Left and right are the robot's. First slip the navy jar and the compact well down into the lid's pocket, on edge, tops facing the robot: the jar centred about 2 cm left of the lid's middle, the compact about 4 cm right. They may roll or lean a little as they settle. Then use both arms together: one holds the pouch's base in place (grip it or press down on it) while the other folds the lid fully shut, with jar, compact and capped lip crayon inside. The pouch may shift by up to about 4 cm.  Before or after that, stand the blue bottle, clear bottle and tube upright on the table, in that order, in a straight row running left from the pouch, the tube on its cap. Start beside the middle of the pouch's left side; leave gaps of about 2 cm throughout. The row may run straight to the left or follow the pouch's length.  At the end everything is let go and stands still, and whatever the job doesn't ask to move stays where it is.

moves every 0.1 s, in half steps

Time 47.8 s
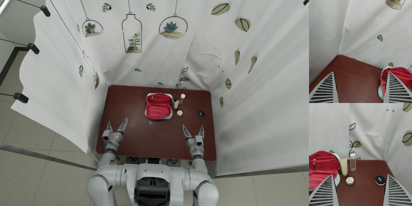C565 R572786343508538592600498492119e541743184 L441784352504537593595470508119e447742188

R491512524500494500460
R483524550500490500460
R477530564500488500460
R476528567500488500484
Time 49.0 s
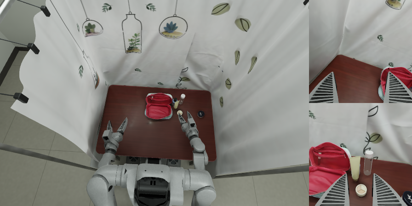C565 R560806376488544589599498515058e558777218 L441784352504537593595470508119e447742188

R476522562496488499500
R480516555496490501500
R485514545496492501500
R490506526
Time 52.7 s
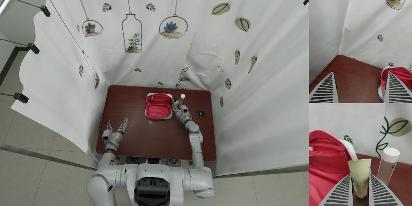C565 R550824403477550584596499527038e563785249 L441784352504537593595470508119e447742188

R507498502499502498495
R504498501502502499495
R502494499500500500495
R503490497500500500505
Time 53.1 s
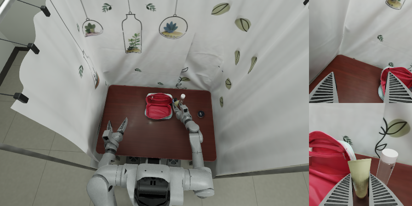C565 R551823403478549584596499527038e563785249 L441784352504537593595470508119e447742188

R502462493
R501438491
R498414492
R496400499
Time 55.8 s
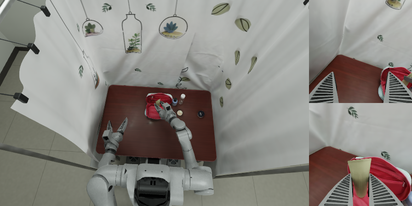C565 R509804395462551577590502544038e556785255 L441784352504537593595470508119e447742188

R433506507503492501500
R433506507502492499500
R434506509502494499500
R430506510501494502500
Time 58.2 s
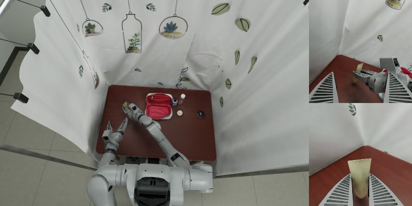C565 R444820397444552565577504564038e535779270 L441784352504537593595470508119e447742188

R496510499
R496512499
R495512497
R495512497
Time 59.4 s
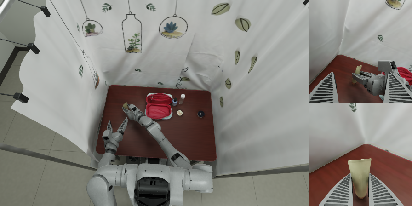C565 R444824397444552565577503564038e536779271 L441784352504537593595470508119e447742188

R499502498502500499526
R500502500500500500526
R500502500500500500516
hold
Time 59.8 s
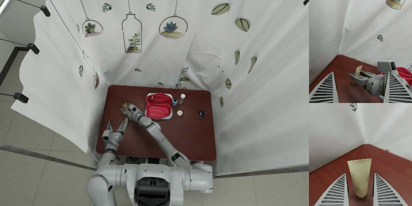C565 R444824397444552565577503564062e537779270 L441784352504537593595470508119e447742188

hold
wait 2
R515476482
R532456464
R552464460501508502500
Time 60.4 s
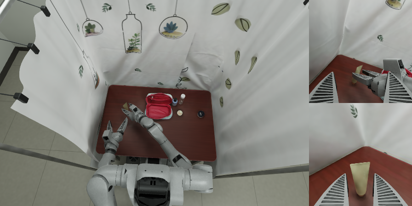C565 R448817393444550566577503564062e539781267 L441784352504537593595470508119e447742188

R565478466501516504500
R543494478500512500500
R549506484500512500515
R568506490502514499515
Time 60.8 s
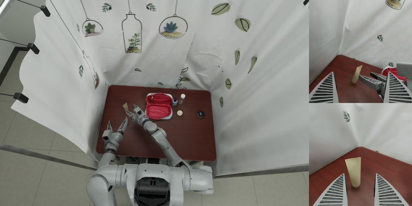C565 R457815389449549571582504557071e542783257 L441784352504537593595470508119e447742188

R581510490502516499509
R580510493502514499500
R580512493502514499500
R580512495502514499500
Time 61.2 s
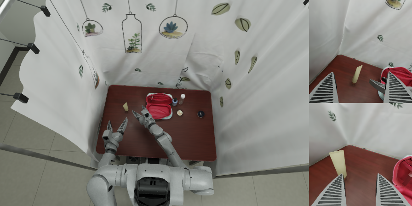C565 R472816388456547576587503549076e546784249 L441784352504537593595470508119e447742188

R580512495502514499500
R580512495502512499500
R578514494502512499500
R575514492500512500500
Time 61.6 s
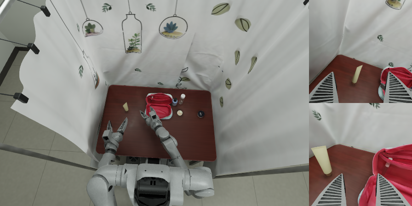C565 R488818388463546581591502541076e550784241 L441784352504537593595470508119e447742188

R573514491500512500500
R573512493500512500500
R575512490500512500500
R575512492502514499500
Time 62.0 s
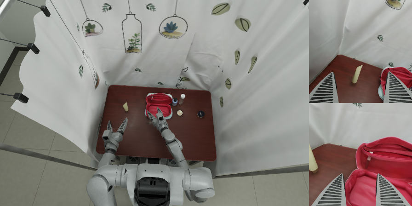C565 R503819387470546584595502533076e553783235 L441784352504537593595470508119e447742188

R575512490502514499500e501492464
R575512490500514500500
R575510490499512498500
R573508491501512497500
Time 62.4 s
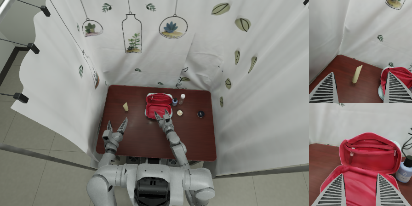C565 R518821386478545587597501524076e554781229 L441784352504537593595470508119e447742188

R573508491502512499500
R574510488500514500500
R573508487500514500500
R573506487502514499500
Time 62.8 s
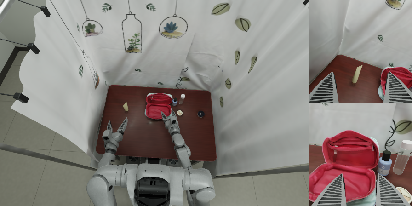C565 R533822385487544589599500514076e555780225 L441784352504537593595470508119e447742188

R573506487502512499500
R573506487502512499500
R573506485500512500500
R572506483500512500500
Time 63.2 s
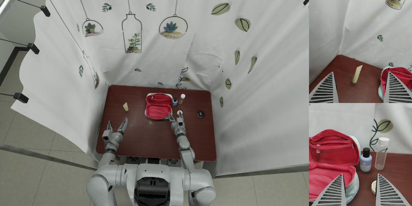C565 R549823383495543590600500506076e556778221 L441784352504537593595470508119e447742188

R573504485501512497500
R571504485501512497500
R573506485500512500500
R572506483500512500500
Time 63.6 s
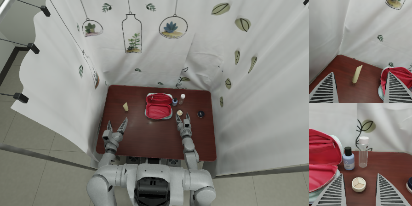C565 R563823380503542591600499497076e556777218 L441784352504537593595470508119e447742188

R572506483502512499500
R570508483502512499500
R572508483500512500500
R573508485500512500500
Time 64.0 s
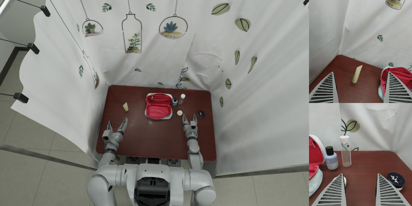C565 R578824378511541590599498488076e556776216 L441784352504537593595470508119e447742188

R571508485502512499500
R569508486502512499500
R543508490500506500500
R537508492500506500500
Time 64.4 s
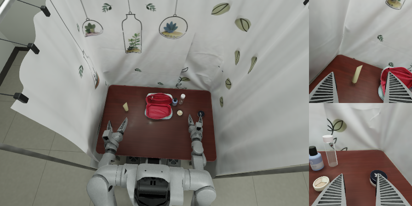C565 R590825376517540590598498482076e556776216 L441784352504537593595470508119e447742188

R544508494500508500500e489502506
R544506494501508502500
R527502498
R521502501502506499500
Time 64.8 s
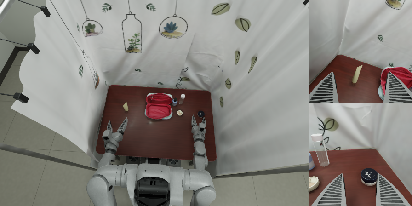C565 R597826375521540589597499477076e555777217 L441784352504537593595470508119e447742188

R525504505502508499500
R525504505502508499500
R520502504502506499500
R520502504
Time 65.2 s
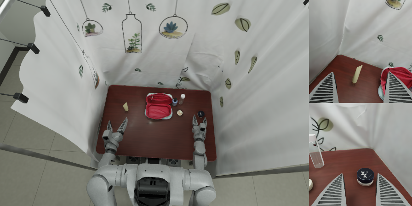C565 R600828375525539589596499473076e554777219 L441784352504537593595470508119e447742188

R520502502501504497500
R516500503501506497500
R515500501
R509500503500504500500
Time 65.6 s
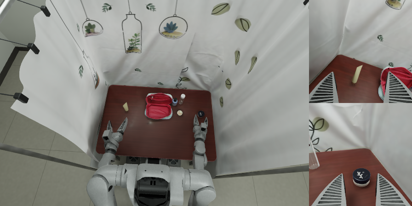C565 R603828376527539588596499470076e553778220 L441784352504537593595470508119e447742188

R509500503
R507502502
R506502500
R506502498
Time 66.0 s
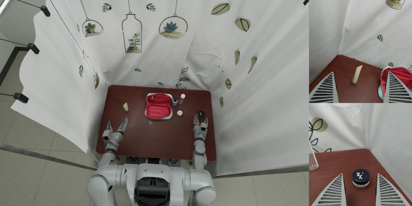C565 R603828376528539588595500470076e553778221 L441784352504537593595470508119e447742188

R506500498
R506500498
R504500499
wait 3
R507516516 L521516514499506504495
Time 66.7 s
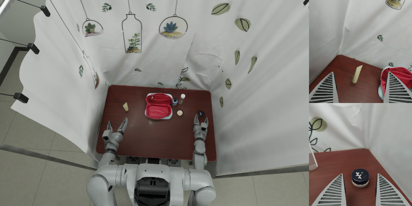C565 R604829376528539587595499469076e553778222 L442784352504537593595470508118e446743189

R511532534 L542530526500514506495
R512532542 L555536535498516507489e427550534
R510528543 L558534536499516509489e423552540
R505524536502498499495 L562534536501518508489
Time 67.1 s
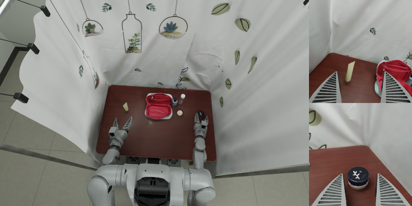C565 R607836383529540587595499469075e554781229 L452791358511538592597475498101e436752195

R502518531502498499495 L558536536499516509489
R499510521502498499489 L554534535499514509489
R497506516502498499489 L554532537499514509489
R495502510502500499489 L554536535499514509489
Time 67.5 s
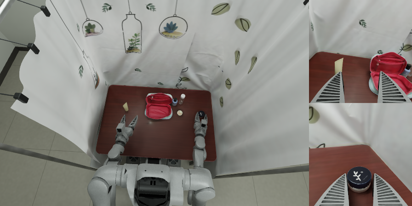C565 R608839386529539588595499469059e555782233 L463798365518540590597481489082e430762205

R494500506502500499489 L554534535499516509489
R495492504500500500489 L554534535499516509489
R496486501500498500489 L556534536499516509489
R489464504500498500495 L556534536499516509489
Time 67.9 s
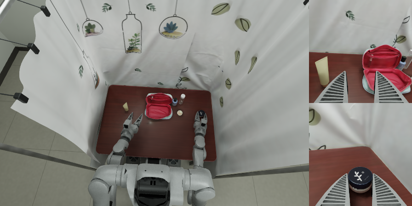C565 R607836387528538588595499470054e555782233 L474805371525542587597486479063e427770216

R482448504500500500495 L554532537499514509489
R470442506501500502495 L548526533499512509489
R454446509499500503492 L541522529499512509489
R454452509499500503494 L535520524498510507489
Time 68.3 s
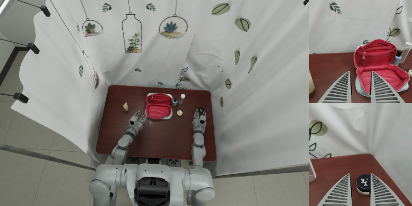C565 R601824389529539588595499469042e553782232 L483810377530545584595491471044e425775227

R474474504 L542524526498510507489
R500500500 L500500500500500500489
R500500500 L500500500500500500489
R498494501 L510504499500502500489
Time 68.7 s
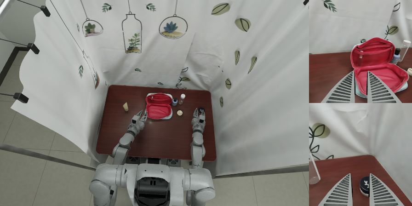C565 R600822389528539588595499469040e553782232 L486812378532545583595492468025e425777231

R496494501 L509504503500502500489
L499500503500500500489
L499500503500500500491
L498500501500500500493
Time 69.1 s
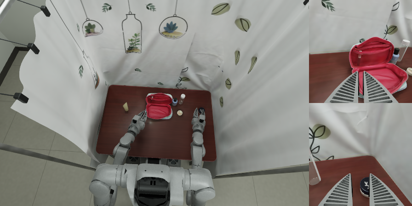C565 R600822389528539588595499469040e553782232 L487812378532545583594492468007e425777231

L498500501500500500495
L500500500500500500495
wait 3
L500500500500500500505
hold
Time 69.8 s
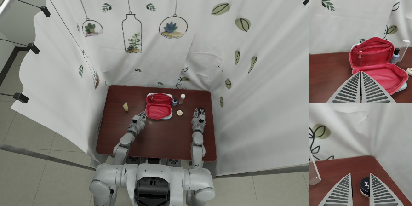C565 R600822389529539588595499469040e553782232 L487812378532545583594492468000e425777233

R510512499500502500534 L521518514498506507500
R520520496500504500534 L541534529495514512500
R524520496502504499519 L545538536495516512500
R529524499502506499500 L542536539497514511500
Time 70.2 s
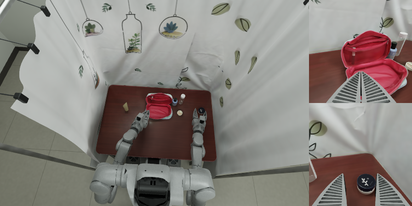C565 R602826388530539587595499468073e553782232 L494819383536550579592497460000e424780243

R528532501502506499500 L544540538496516514500
R524524503 L533530529497512511500
R521526512 L519536532500504506500
R519532521500502500500 L517552532
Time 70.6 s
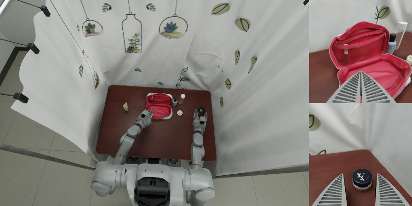C565 R606833389532539586594500466073e553783235 L500828389538554575589501455000e424782254

R516522518 L512538525
R515516520 L510532524
R514520525 L512538525
R513514521501502497495 L510536518
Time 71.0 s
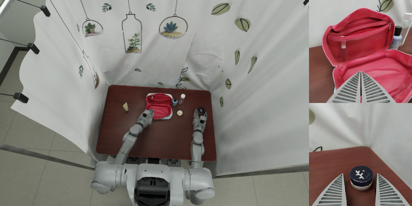C565 R608838393532540586594500465073e553784240 L502836393538554575589501455000e426782258

R509506516501502497495 L505526509
R505500509501500497489 L501516504
R501500504502500499489 L501510502
R501500502502500499489 L503506501
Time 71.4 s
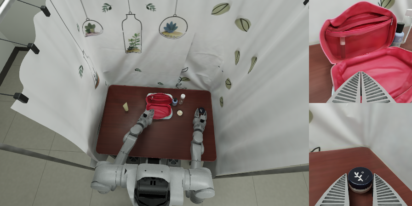C565 R609839394533538586593499464057e553784241 L502839394538553576589501455000e427783258

R501500502500500500489 L502508499
R501494502500500500489 L501508497
R500488500500500500489 L499508498
R493462498500500500495 L499508498
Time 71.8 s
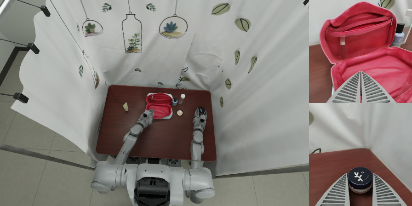C565 R608836395533538586593499464056e553784241 L503839394538553576589501455000e427783258

R488450495500500500495 L499508498
R490466495500500500495 L501508496
R485478492500500500505 L501508496
R480478492 L499508496
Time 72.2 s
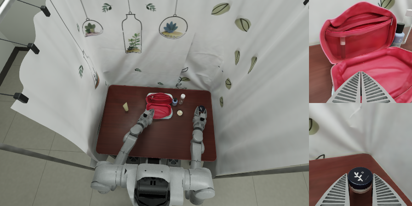C565 R606829394533538586594499465056e552783239 L503839394538553576589501455000e427783258

R480478492 L499508496
R487482492 L501508496
R491488492 L501508496
R492490494 L499508496
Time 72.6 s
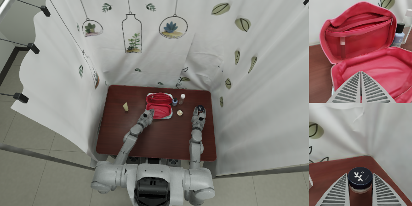C565 R603825394533538587594500465056e551783238 L503839394538553576589501455000e427783258

R494492494 L499506496
R494494496 L501506496
R496496495 L501508496
R496494495 L499508496
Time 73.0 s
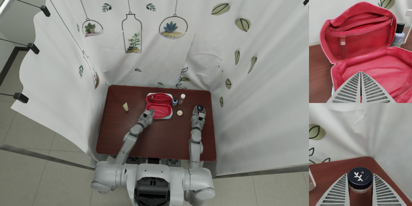C565 R601823393533538587594500465056e551783237 L503839394538553576589501455000e427783258

R496494495 L499506496
R496498495 L501506496
R499502496 L501508496
R501502496 L499508496
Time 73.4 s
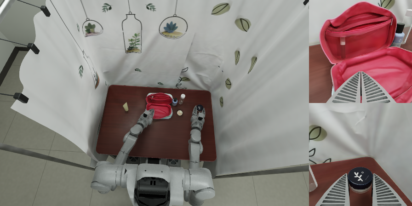C565 R601822393533538586593500465056e551783236 L503839394538553576589501455000e427783258

R503502497 L499506496
R503502497 L501506496
R503502497 L501508496
R501502497 L499508496
L499506496
L501506496
L501508496
L499508496
L499508496
L501506496
L501506496
R496494501506486494500 L499508496
R494486502512472486500 L499508496
R495484497515468480500 L501506496
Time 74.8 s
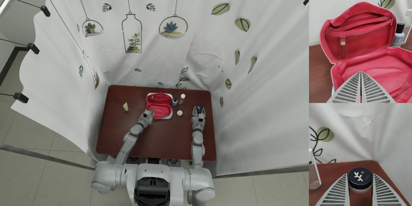C565 R599820393524531592597496476056e556782233 L503839394538553576589501455000e427783258

R489484499514468479500 L501506496
R483486499513470477500 L499508496
R479484500513470477500 L499508496
R472486503513472475500 L501506496
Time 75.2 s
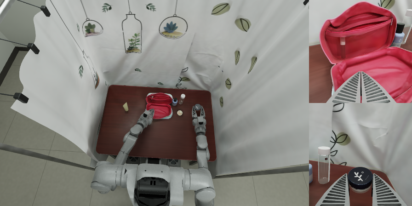C565 R594818393508520598598481496056e566781229 L503839394538553576589501455000e427783258

R470486504514472472500 L501506496
R459486505512472473500 L499508496
R456482508512474473500 L499508496
R453480509513474470500 L501506496
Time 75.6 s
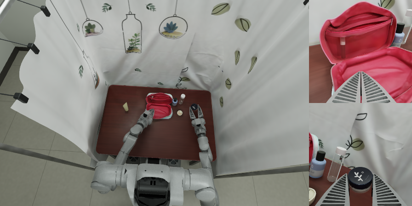C565 R586816394493512599592462511056e573780230 L503839394538553576589501455000e427783258

R451482510513474470500 L501506496
R447482511511476469500 L499506496
R445482512511476469500 L499506496
R444480510511478469500 L499506496
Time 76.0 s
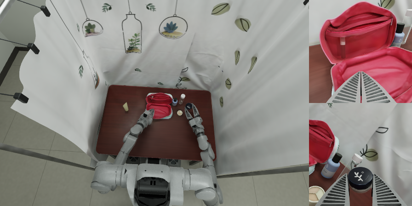C565 R575815395478509597578442523056e578780233 L503839394538553576589501455000e427783258

R445480512510478467500 L499506496
R440480511510480467500 L501506496
R439478514510480467500 L501506496
R437478512508480466500 L499506496
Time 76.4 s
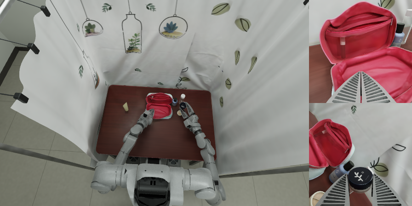C565 R562813396467510594558424529056e582779236 L503839394538553576589501455000e427783258

R439478514508480466500 L499506496
R437480512506482467500 L499506496
R437482514505482465500 L499506496
R435480515505482465500 L501506496
